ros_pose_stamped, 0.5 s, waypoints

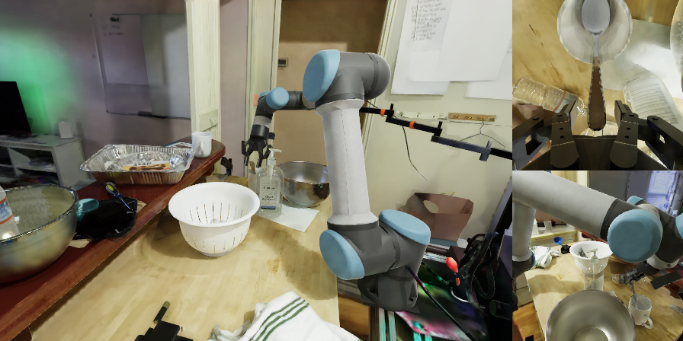R 480 -358 160, 8 49 -87, -99 16 0, 45. Camera 247 613 529, 20 -91 -37, -97 -23 4
pose: {position: {x: 0.4802, y: -0.3578, z: 0.1603}, orientation: {x: -0.628, y: 0.735, z: 0.166, w: 0.195}}
gripper: {position: 0.0446}

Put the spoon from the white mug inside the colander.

pose: {position: {x: 0.4788, y: -0.3582, z: 0.1575}, orientation: {x: -0.628, y: 0.734, z: 0.167, w: 0.196}}
gripper: {position: 0.0003}
